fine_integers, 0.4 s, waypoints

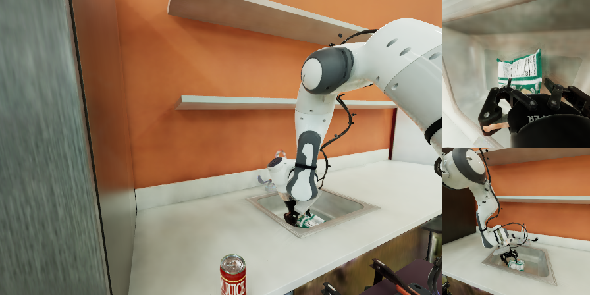R 528 -167 44, -1 -46 -89, -12 88 -45, 88. Camera -49 456 513, 92 -37 -13, -38 -93 -4
52797,-16704,4371,1707,-30090,7295,8757

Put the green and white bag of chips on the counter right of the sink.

53564,-21578,4735,435,-28939,10378,8758
